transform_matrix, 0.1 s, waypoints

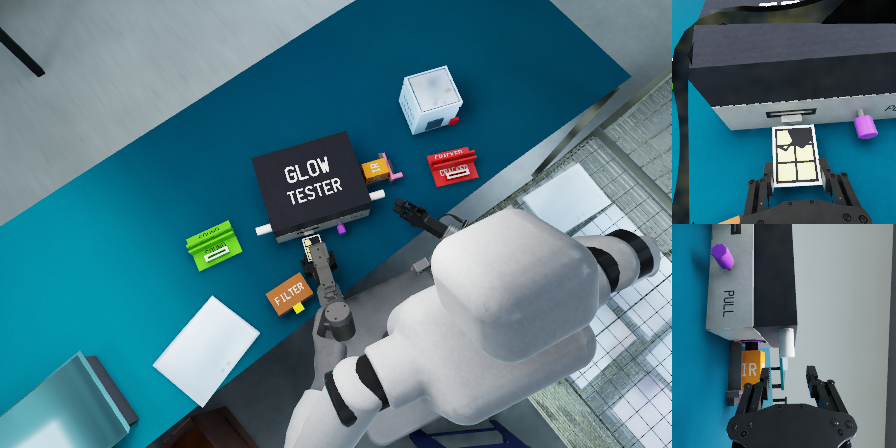R 330 -84 112, 85 53 -3, 4 -1 100, 41. L 320 168 41, 79 -10 -60, -13 -99 0, 49. Camera 64 237 1263, 24 -12 -96, -43 -90 1
right matrix: -0.529 0.042 0.848 0.330 0.848 -0.011 0.530 -0.084 0.031 0.999 -0.030 0.112; gripper: 0.041
left matrix: 0.595 -0.129 0.793 0.320 -0.080 -0.992 -0.102 0.168 0.800 -0.003 -0.600 0.041; gripper: 0.049

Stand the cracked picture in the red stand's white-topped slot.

right matrix: -0.533 0.163 0.830 0.328 0.829 -0.091 0.551 -0.084 0.166 0.982 -0.087 0.115; gripper: 0.042
left matrix: 0.488 -0.217 0.846 0.316 -0.126 -0.976 -0.177 0.146 0.864 -0.020 -0.503 0.052; gripper: 0.039
